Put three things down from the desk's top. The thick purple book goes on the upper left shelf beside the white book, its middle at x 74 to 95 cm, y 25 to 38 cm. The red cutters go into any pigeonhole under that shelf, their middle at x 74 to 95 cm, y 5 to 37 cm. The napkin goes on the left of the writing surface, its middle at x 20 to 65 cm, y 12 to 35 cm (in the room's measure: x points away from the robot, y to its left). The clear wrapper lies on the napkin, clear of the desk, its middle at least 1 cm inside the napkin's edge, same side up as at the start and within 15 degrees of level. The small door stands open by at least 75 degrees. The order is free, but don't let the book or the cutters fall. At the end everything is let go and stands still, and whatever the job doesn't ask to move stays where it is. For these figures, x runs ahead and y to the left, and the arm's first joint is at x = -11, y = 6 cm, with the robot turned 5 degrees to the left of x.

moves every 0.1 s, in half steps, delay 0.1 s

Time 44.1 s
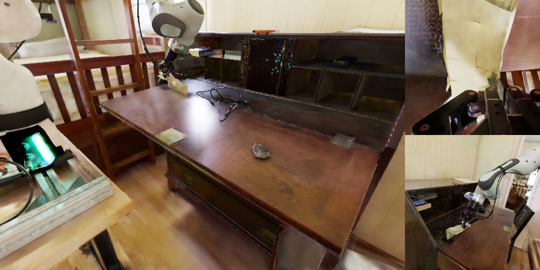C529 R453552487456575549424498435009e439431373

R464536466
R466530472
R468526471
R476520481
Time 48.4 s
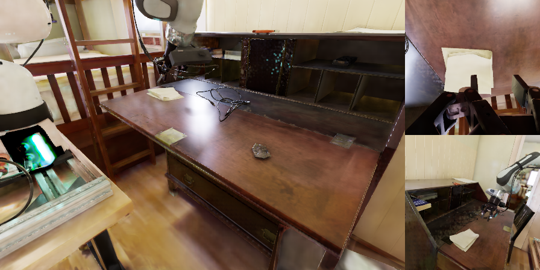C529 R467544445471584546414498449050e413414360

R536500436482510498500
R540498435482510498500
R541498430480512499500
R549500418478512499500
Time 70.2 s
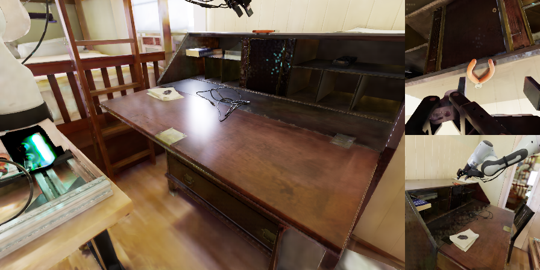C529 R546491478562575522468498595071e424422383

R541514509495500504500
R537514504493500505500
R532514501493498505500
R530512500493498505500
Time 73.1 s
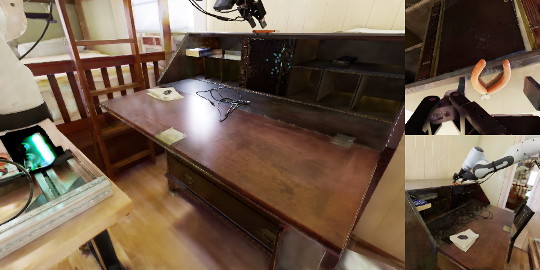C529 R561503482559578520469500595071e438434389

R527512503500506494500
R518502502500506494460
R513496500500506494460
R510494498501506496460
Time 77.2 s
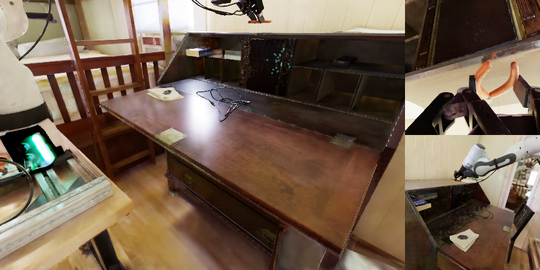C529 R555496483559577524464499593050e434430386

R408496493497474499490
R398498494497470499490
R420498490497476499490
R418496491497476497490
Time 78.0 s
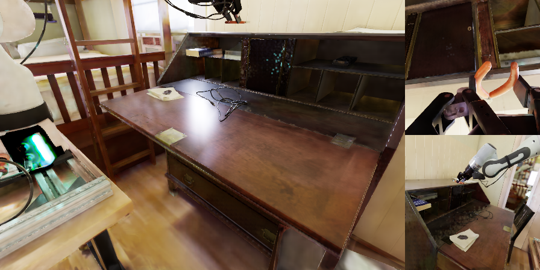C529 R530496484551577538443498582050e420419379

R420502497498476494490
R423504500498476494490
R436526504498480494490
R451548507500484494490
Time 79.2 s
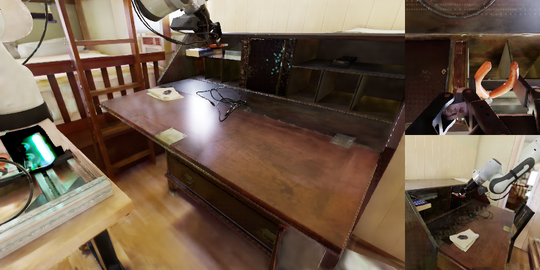C529 R513520483546578542431501573050e419419382

R513564542506498498490
R514570546
R514576546
R515588548
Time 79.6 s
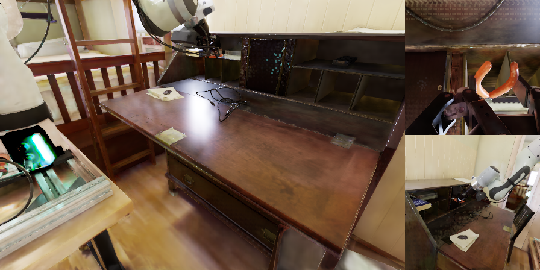C529 R513531485546578543432500573050e423423388

R512572545
R516578550e518556591
R519582553501494497490
R521586552501494496490
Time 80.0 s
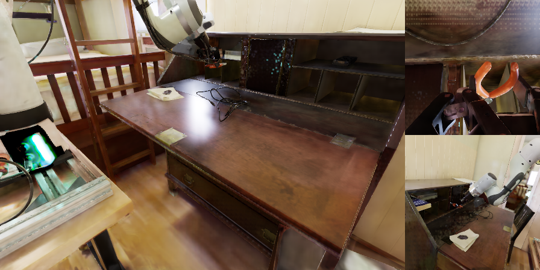C529 R513541487546578543432499573050e425428397

R534584566501496496490
R550578580501496496490
R548556574501496496490
R561544580503496497490
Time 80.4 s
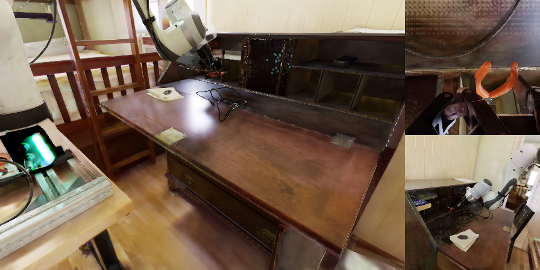C529 R516551492546578543431500573050e429435405

R571538581
R569530573
R576530577499496496490
R580534580498496494490
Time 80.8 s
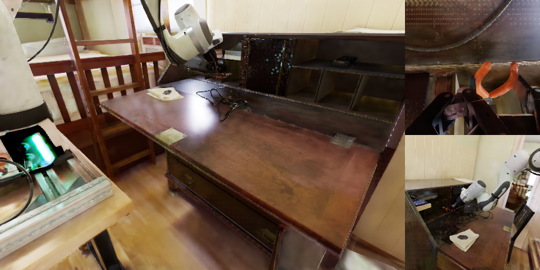C529 R524554499546577545432498573050e436443406

R569534575497496497490e554584515
R571538581499496496490
R573542584497494497490
R560538572497494497490
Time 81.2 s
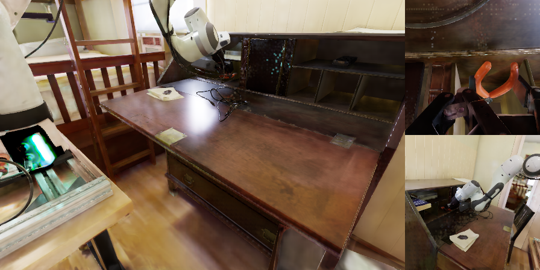C529 R532556507546577544432499573050e442451406

R551542558
R543548544
R532554535
R523556530
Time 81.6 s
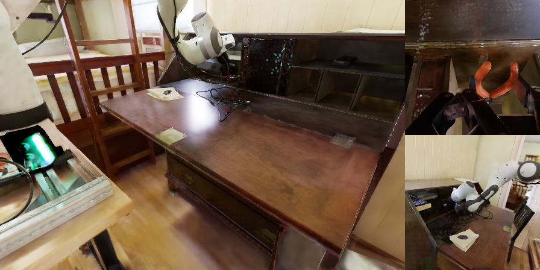C529 R538560512546577544431499573050e446459407

R516546526
R513532523
R508522523499496498514
R506514523499496498511
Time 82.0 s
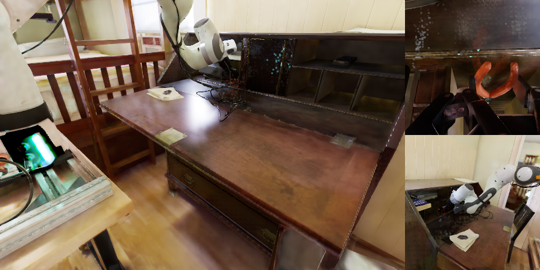C529 R539564513546577544431499573050e448463408

R506514521499496498511
R505516519
R503520514
R503518509
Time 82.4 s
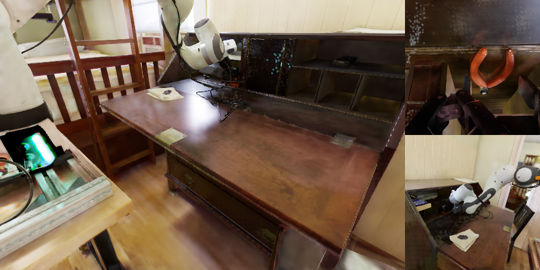C529 R539564515546577545430499572061e448465409

R504510505
R505500502
R506494500
R508492499
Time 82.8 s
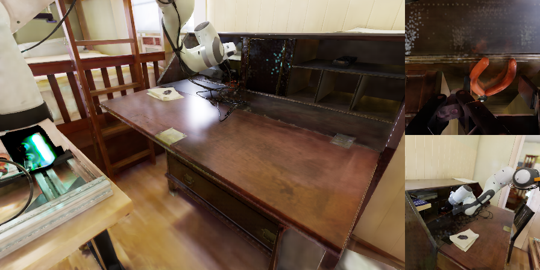C529 R539567515545577545430499571061e448466409

R508492499
R496474489
R486456479
R474438469
R464424458
R464434458
R464454458
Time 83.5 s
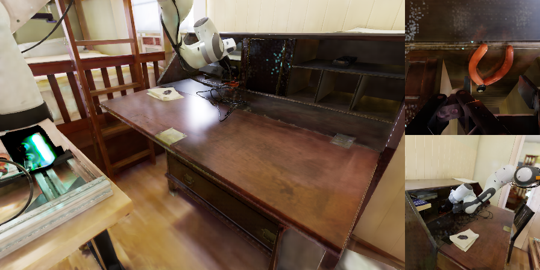C529 R538560515546576546430500571060e447463408

R466476463
R467490467
R470494470
R473492473
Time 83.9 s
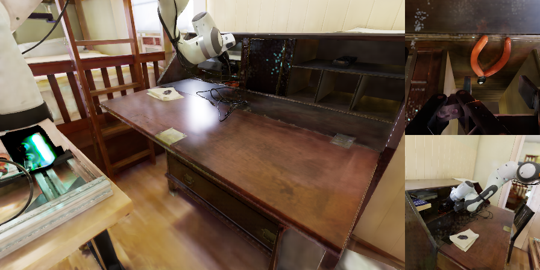C529 R537558513546576545429500571060e446458407

R474494475
R474500480
R474510486
R478518491
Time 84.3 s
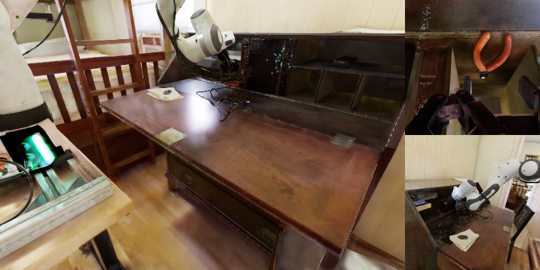C529 R536555511547576546430500572060e445455406

R486518497
R496514499
R503506503
R506500504
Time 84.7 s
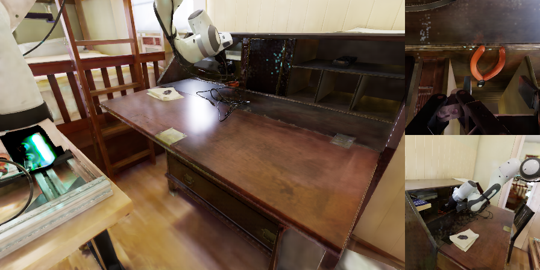C529 R533557510545577545430499572060e444454406

R506500506
R506500506
R506500506
R506500506
R506500506
R506500506
R506502504
R503504503
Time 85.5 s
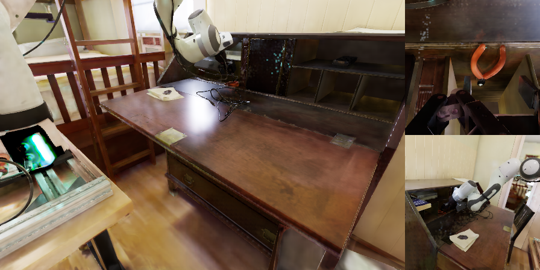C529 R534556510546577545430500572060e444454406

R501506504
R501506502
R501504502
hold
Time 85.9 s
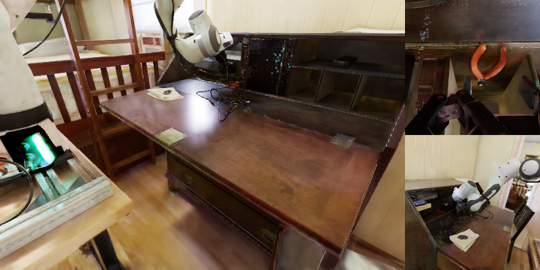C529 R534557510546577545430500572060e444454406

hold
R481484481
R459472464
R458472460
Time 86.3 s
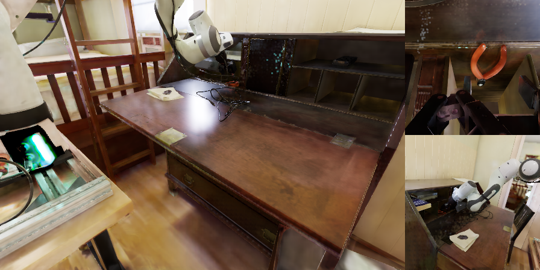C529 R534556511546576546429499571060e444454406

R467462433496502501508
R479452412496504501508
R483454412497504503506
R499454403497504503513
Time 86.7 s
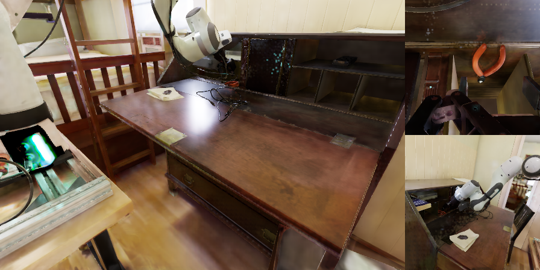C529 R533552505547575546429500571068e443449403

R508456399497504503513
R517456398499502503511
R508466416
R517466428499502498506
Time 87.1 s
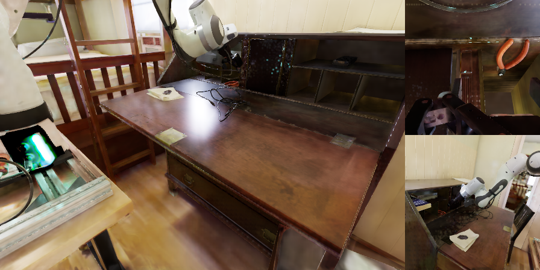C529 R539547493548575545432499573082e444444396

R526464437501504496506
R534460445502506495500
R524468455
R530468464502506495500
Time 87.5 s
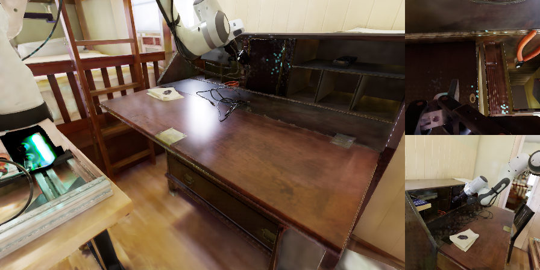C529 R545543486551573545434499575088e445443392

R531470474504506492500
R533470480504508492500
R533474484504508494500
R526476491505508496500
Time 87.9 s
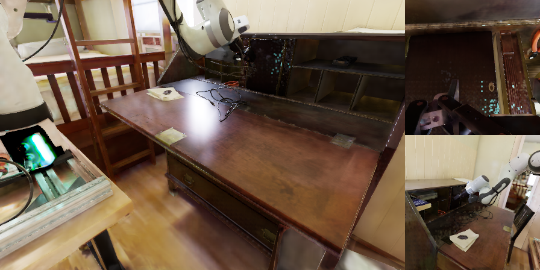C529 R550540483554571545435501576088e445443391

R523480494505508496500
R521484493506508498500
R518488496506508498500
R518490496506508498500e492502518
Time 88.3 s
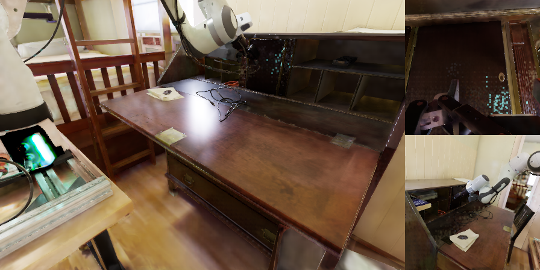C529 R553537482557569545437501577088e444443393

R520490497506508498500
R516494498506508498500
R510496498504506501500
R506498498
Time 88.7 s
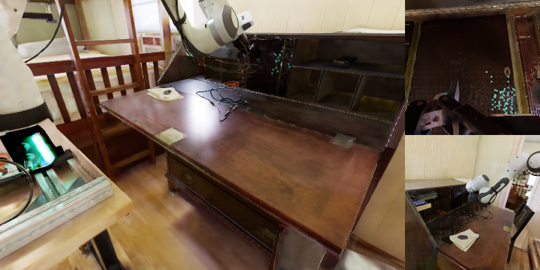C529 R555536482559567545438501579088e444443394

R506498498
R506498498
R503498497
hold
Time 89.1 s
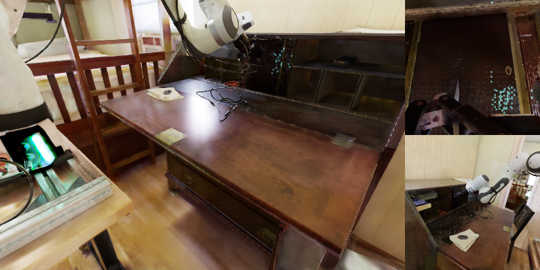C529 R555536482559567545439500579088e444443394

hold
hold
hold
hold
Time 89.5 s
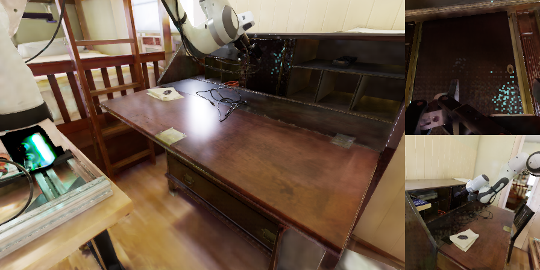C529 R556536482559567545440499580088e444443394

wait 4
R509502501
R515502505
R522500509
R522500509
R527500509
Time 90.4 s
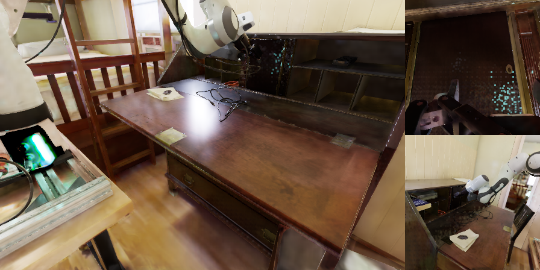C529 R556536483559567546440499580088e444444394

R527500509
R527500509
R527500509
R525500510
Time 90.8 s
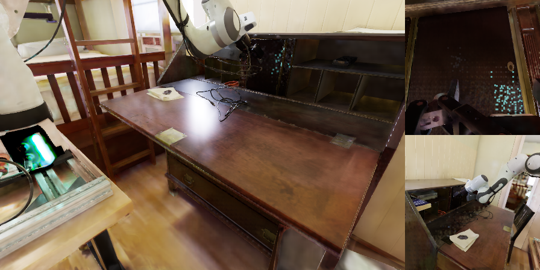C529 R558536484559566546439498580088e446446394

R525500510
R522500507
R520500503
R517500500
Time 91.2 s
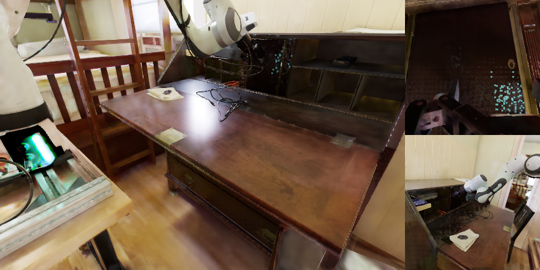C529 R559536485559566546439498580088e447447394

R516500498
R515498499
R515498499
R515498501
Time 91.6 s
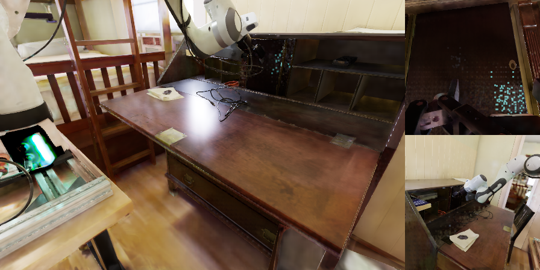C529 R559536485559567546439499579088e447447394

R513496502
R513496502
R511496502
R511496502
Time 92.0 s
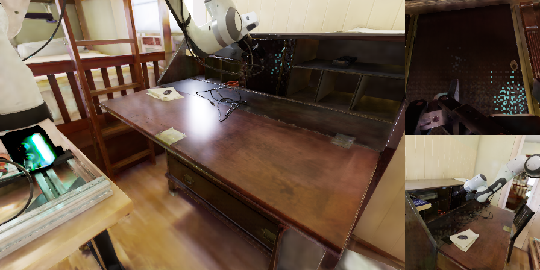C529 R560536485558568545439500579088e447447393

R511496502
R511496502
R512496504
R512496504
R512496504
R512496498
R512496493
R515496488
R514496486
R514498486
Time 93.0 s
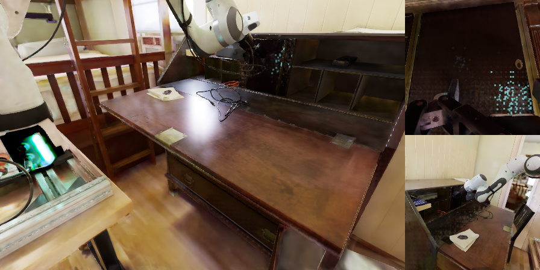C529 R561536483559567545440500580088e448448392

R512498487
R510498486
R510498486
R503498478
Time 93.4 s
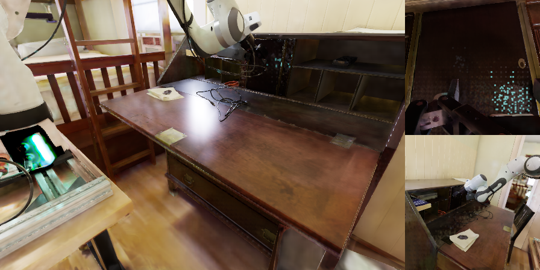C529 R562536483558567546439499579088e449448391

R495498470
R484498455
R473498442
R463498426
R457498416
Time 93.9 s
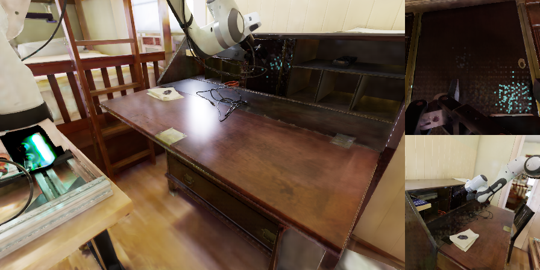C529 R561536482559566547438498579088e448447391

R457498411496504501500
R462498412494506502500
R467496414494506502500
R473496420497506503500
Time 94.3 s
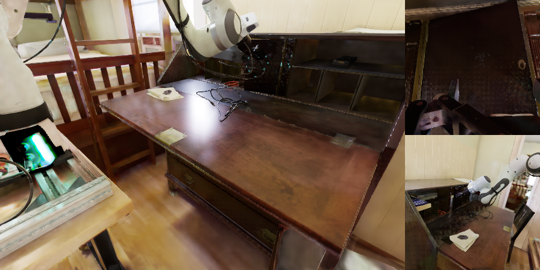C529 R557536477559566548437500578088e446444391

R477496423497508503500
R480496426499508503500
R482496428499506503500
R484496431499506503500
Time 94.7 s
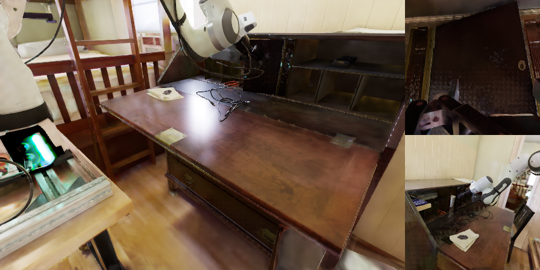C529 R555536474558566547437500578088e444441390

R485496435497508503500
R489494440499508503500
R491494446499508503500
R492494450499506503500
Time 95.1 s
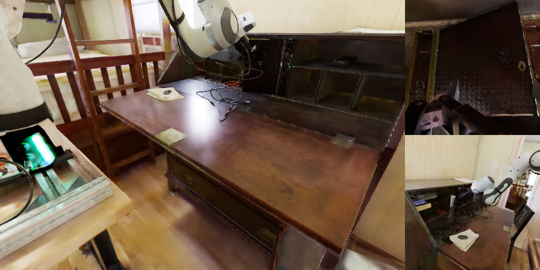C529 R554537472558566547437500578088e443440390

R494494453499506503500
R494494453499506503500
R495494455499506503500
R495494455499508503500
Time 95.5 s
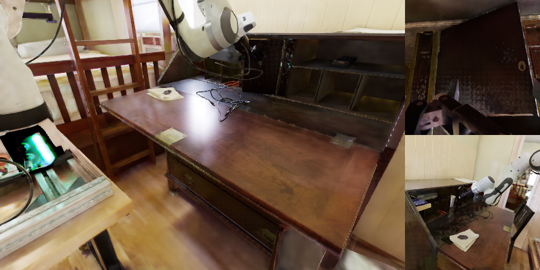C529 R554536471558566547437500578088e443440389

R495494455499508503500
R495494455499508503500
R495494455499508503500
R495494455499506503500
R495494455499506503500
R495494455499506503500
R495494455499508503500
R500500500500500500500
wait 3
R498500494
R497500492
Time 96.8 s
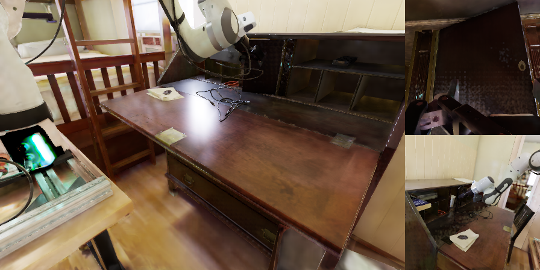C529 R554536472558566547437500577088e444440390

R497500492
R498500494
R498500494
R498500494
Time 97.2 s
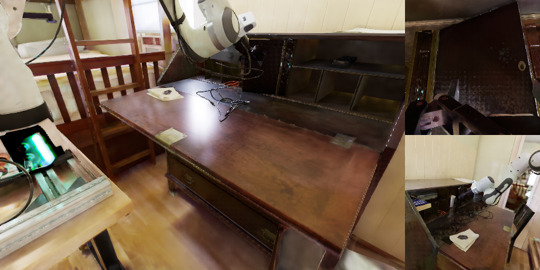C529 R554537472558566547437500578088e443440390

R498500494
R482486498497516503500
R466472500496532506500
R460458506495540508500
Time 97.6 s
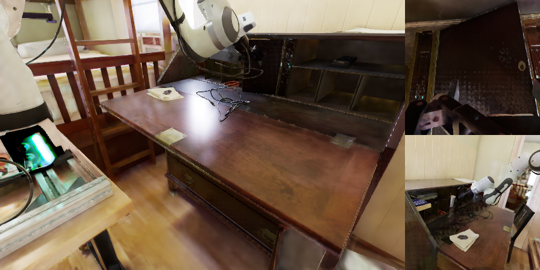C529 R554536472560567544441500580088e440439393

R455446512496542508500
R466442523498528507500
R480452526500516506500
R500466519501508508500
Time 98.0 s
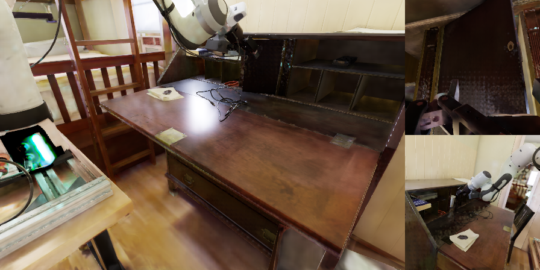C529 R551528476566568532455502589088e430435402

R517472513502504506500
R527474505
R532476499
R516482490499494503500
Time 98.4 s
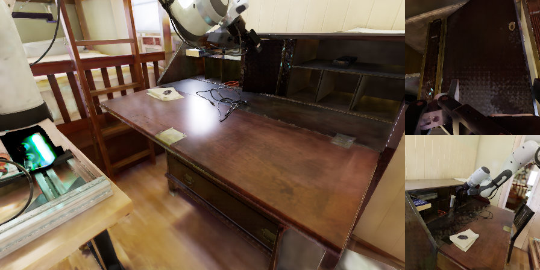C529 R556523475566569530459500591088e431433400

R500488481499494503500
R480496467499494503500
R462500459499494504500
R449502440499492504500
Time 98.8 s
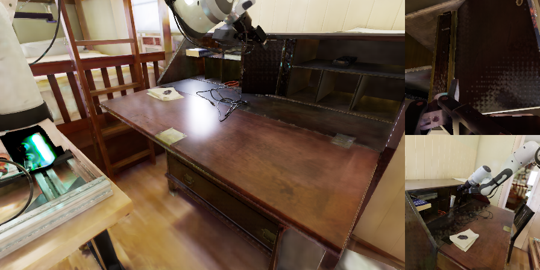C529 R559521469566569529459501591088e432432396

R444504422499492504500
R447502411501492502500
R450502408501490502500
R457500411501490502500
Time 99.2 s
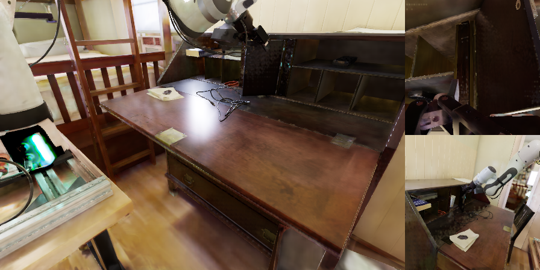C529 R557521456566570528461500592088e431428390

R467500414500488500500
R482496419500488500500
R492496424502488499500
R492492435501488497500
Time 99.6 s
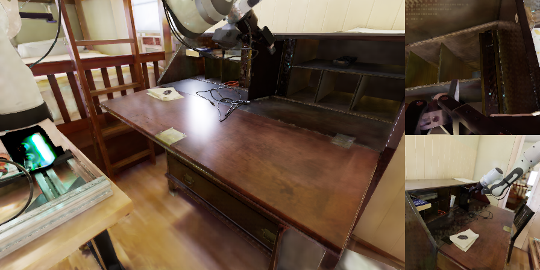C529 R558522440565571528460500592088e431426380

R488490443501490497500
R457482462501490497500
R431476478501490497500
R427476497499488498500
